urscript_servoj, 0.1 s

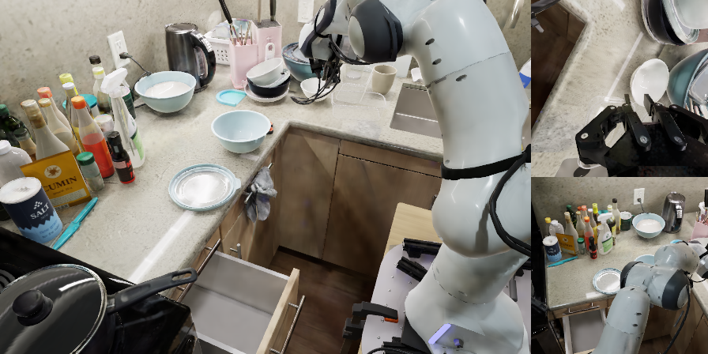R joints -37 44 -22 -88 30 154 74, 464 -672 120, 26 -37 -89, 50 -73 45, 30. Camera 167 482 674, 32 -69 -65, -91 -42 0
servoj([-0.6430, 0.7680, -0.3761, -1.5327, 0.5193, 2.6900, 1.2870])
rq_move(167)

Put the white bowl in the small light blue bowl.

servoj([-0.6737, 0.8414, -0.3543, -1.4467, 0.5306, 2.6771, 1.2824])
rq_move(168)
